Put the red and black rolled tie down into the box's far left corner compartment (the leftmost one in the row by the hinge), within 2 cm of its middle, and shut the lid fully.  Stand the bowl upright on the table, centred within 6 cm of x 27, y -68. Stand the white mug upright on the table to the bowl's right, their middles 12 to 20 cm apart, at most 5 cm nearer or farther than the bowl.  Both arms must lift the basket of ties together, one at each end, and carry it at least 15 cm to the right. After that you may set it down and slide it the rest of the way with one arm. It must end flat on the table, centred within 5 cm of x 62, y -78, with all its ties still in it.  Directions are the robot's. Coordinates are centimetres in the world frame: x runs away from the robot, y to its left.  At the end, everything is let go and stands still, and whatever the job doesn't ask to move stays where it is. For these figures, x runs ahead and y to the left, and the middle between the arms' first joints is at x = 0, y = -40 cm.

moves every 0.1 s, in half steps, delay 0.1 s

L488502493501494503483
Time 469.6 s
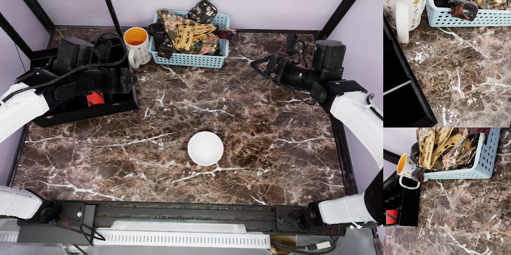C569 R550657356432547557565574516095 L446662350540576551592468476095

L477504484502490508483
L455508470503478515489
L434500463509470521500
L420490455512462523500
L409490453515458527500
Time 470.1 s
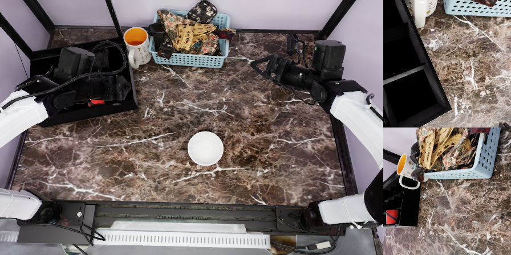C569 R550657356432547557565574516095 L441666345531579553595474484078

L404496455513454530500
L401504456512452532500
L401506456512454532500
L401506456512454532500
L414500465510460526500
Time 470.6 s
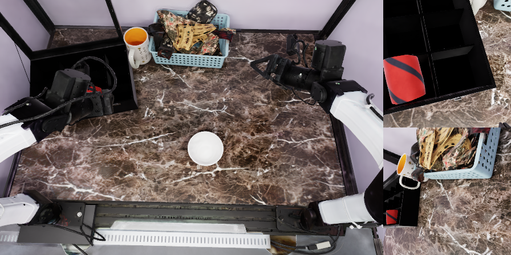C569 R550657356432547557565574516095 L427668336505579561599490504078

L428494473510466524500
L449492485509476517500
L464494491507484513500
L474492497506488510500
L480490498505492507500
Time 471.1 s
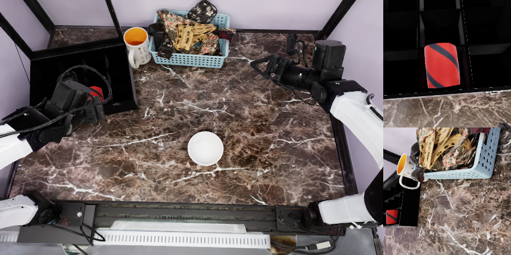C569 R550657356432547557565574516095 L419669331490577563598499518078

L482490499505494507500
L485490498503494506500
L487492499504496505500
L491494500
L496494500
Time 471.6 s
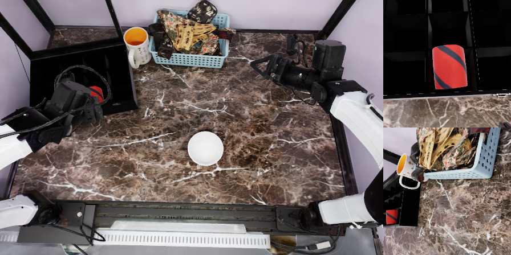C569 R550657356432547557565574516095 L417668331486576563598501520078

hold
hold
L501504498
hold
hold
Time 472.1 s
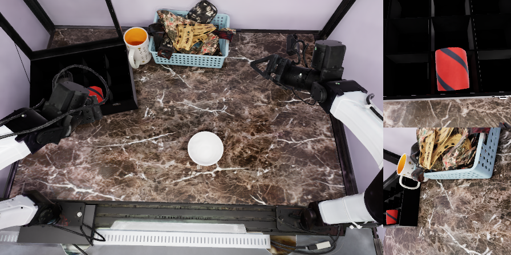C569 R550657356432547557565574516095 L416667331485575564598501521078

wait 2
L500510512
L500518525
L498528540
L500536553498502499500
L499542559
L503542564498504495500
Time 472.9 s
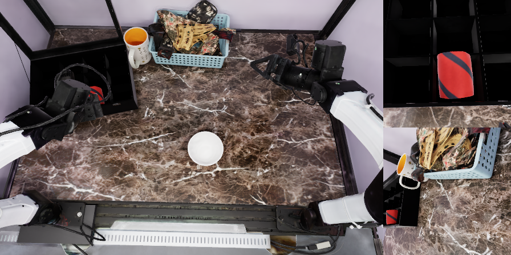C569 R550657356432547557565574516095 L415671335483576563597503522078

L506540567499506493500
L506540570499506493500
L509540565501508494500
L510536563502508492500
L514530556505508491500
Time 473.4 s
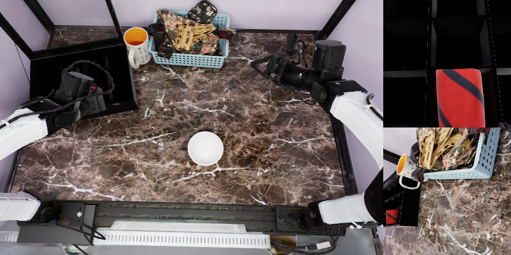C569 R550657356432547557565574516095 L412680344482578560597505523078

L511530550505506491500
L512530544507506492500
L510534535506506494500
L508536530504506493500
L506536526501504494500
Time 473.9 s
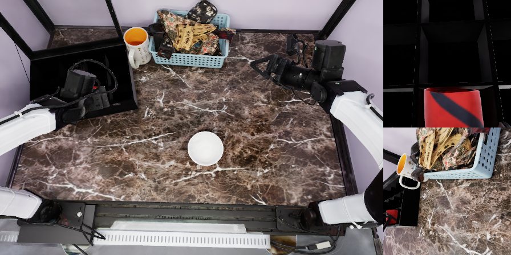C569 R550657356432547557565574516095 L413687349484577561598503522078

L505524524501504494500
L507514520503504495500
L507508516503504495500
L507508513501504494500
L506508510500504496500
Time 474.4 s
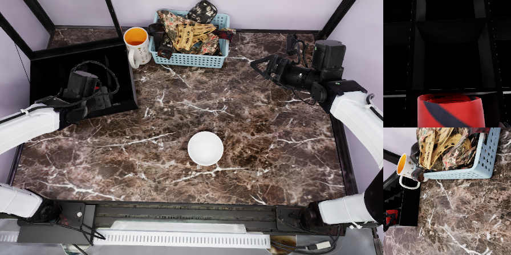C569 R550657356432547557565574516095 L413689351484577562598503522078

L504508509500504496500
L502508508
L502506505
L502504504
hold
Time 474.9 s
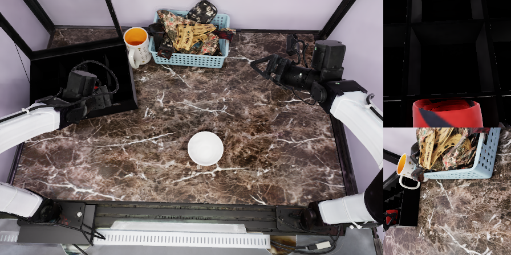C569 R550657356432547557565574516095 L413690352486577562598501520078

hold
hold
hold
L499500497499500502460
L499500497499500502460
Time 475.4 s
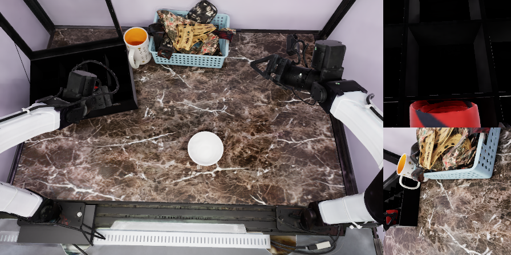C569 R550657356432547557565574516095 L414690353487577563598500520071

L498500499500500500471
L498500499500500500492
L499500497500500500492
L498500499500500500492
L498482499
L498466499
L501438498
L500410500
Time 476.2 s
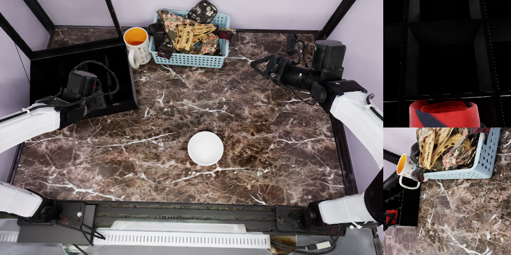C569 R550657356432547557565574516095 L414690352487577562598501520042

L501382503
L503366506
L480372514
L458388518
L432424526
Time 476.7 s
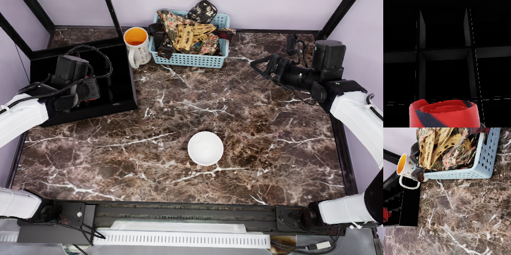C569 R550657356432547557565574516095 L413674354487577563598500520042

L421452531
L428468533
L433470541503506499490
L438468548505506498490
L442472554506506497490
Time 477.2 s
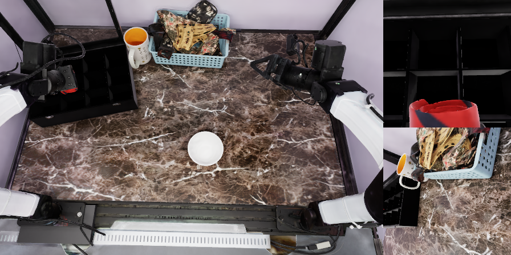C569 R550657356432547557565574516095 L396670359484579559597502523042

L438478557506506497490
L437476559508508498490
L438470561511508497490
L436466565513508498490
L435466567514508499490
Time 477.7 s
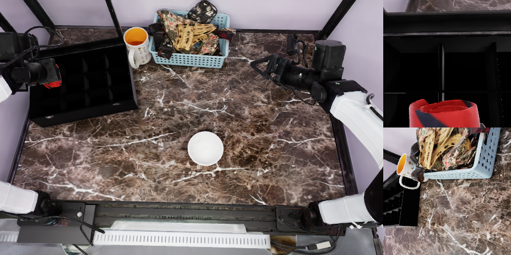C569 R550657356432547557565574516095 L381672365484581557597502524042

L438466566514508499490
L462468552514508499490
L472474549513508498490
L481480546512508500490
L477484549513506498490
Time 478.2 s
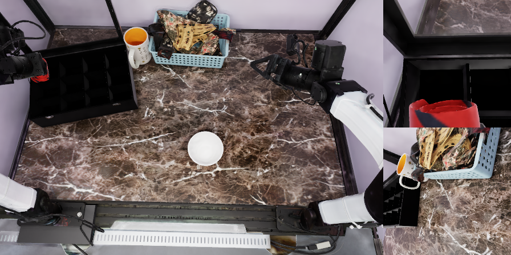C569 R550657356432547557565574516095 L370673371485581557597501523042

L474486545513504501490
L483476539513502501490
L493474537516504500490
L498472536516504500490
L498478536514502499490
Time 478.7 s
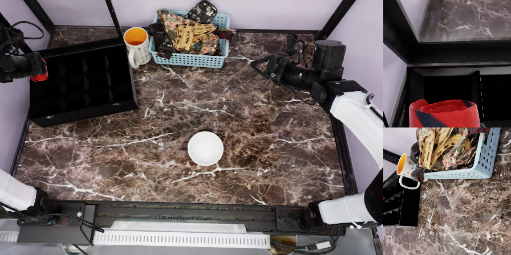C569 R550657356432547557565574516095 L367677374486581557597501522042

L498486531512502500490
L498492529512502500490
L498490529512502500490
L499486527512502500490
L500486521510502499490
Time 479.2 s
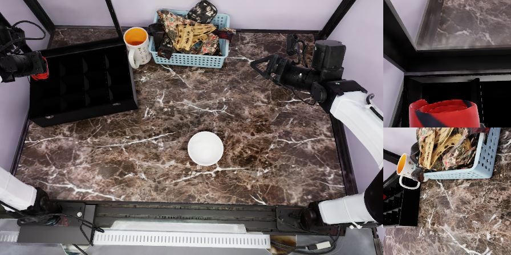C569 R550657356432547557565574516095 L366678376486580559598501522042

L499486518508502498490
L500484516508500498490
L500484516508500498490
L500484516508500498490
L498486515507500499490
L499486513507500499490
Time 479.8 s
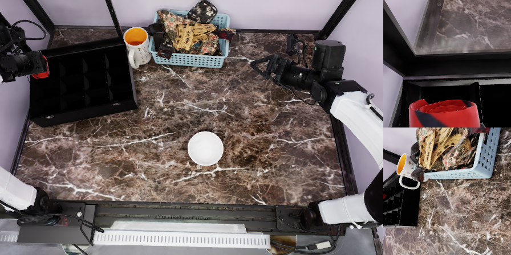C569 R550657356432547557565574516095 L366678377486579560598501521042

L500488509
L499488506
L500490504
L499492502
L499492502
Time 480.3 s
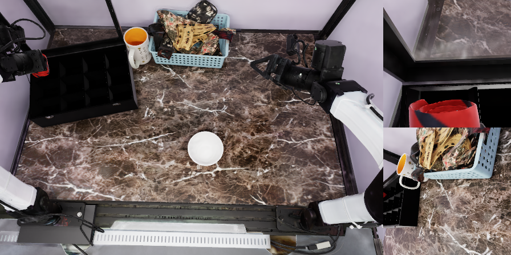C569 R550657356432547557565574516095 L366677379486578562598500521042

L499494502
L499494502
L499494502
L500496500
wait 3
L499504511
L497508521
L497522521
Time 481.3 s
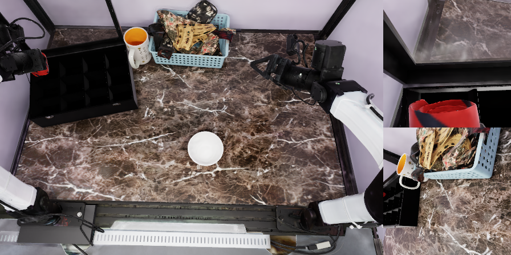C569 R550657356432547557565574516095 L366676380486577563598500521042

L498542512
L499558502
L502564497
L502560492494500499490
L503562490492500498490
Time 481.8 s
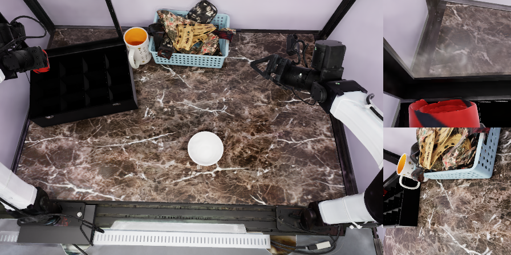C569 R550657356432547557565574516095 L366678383486575564598500521042

L503558490494500499490
L503558490
L502554488494500499490
L503554490494500499490
L503552490494500499490
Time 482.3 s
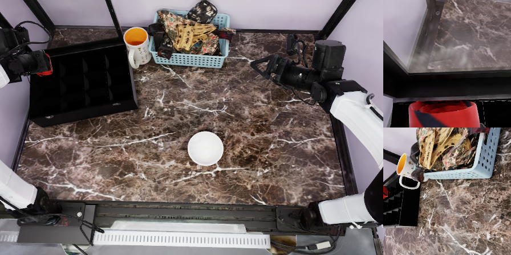C569 R550657356432547557565574516095 L366683383486575564598500521042

L502554488494500499490
L502556488492500498490
L503552486492500498490
L502544488494500499490
L503540486494500499490
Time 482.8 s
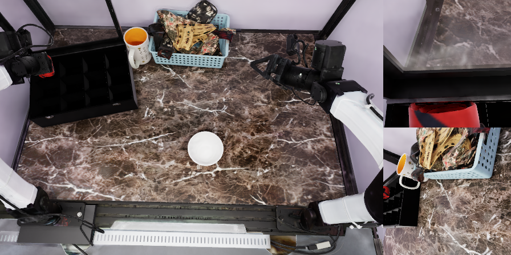C569 R550657356432547557565574516095 L365685383486575564598500521042

L503538486494500499490
L503536486492500498490
L503536486492500498490
L503534486492500498490
L503524490
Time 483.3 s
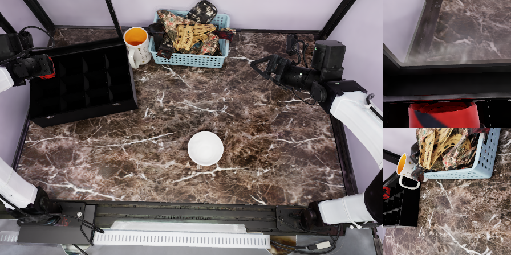C569 R550657356432547557565574516095 L366688382486576563598500521042

L501512494
hold
hold
hold
L500498500500500500520
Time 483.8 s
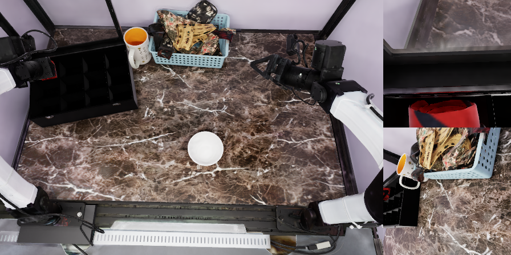C569 R550657356432547557565574516095 L366691382487577562598500521042

L500498500500500500520
L500498500500500500516
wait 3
L501482494
L502468488
L506442481500504504500
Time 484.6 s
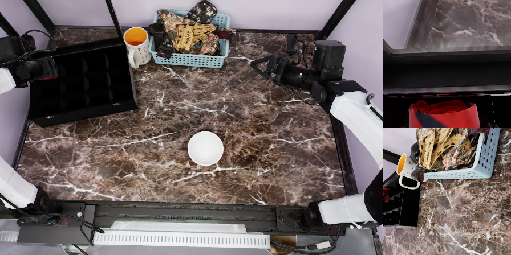C569 R550657356432547557565574516095 L366691381487578562598500521061

L511416476500508509500
L517394482503520523500
L525388493503532536500
L532390504501544551500
L536394509498552561500
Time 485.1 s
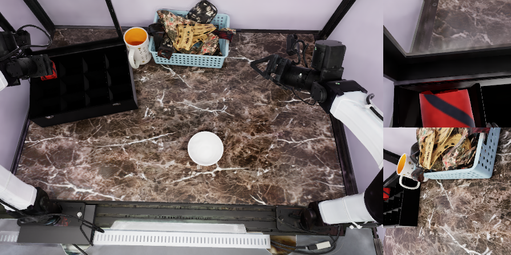C569 R550657356432547557565574516095 L367680379486577563599506514061

L539398508497556567500
L533394507499558571500
L529390505500558573500
L529386505500558573500
L533384507501558576500
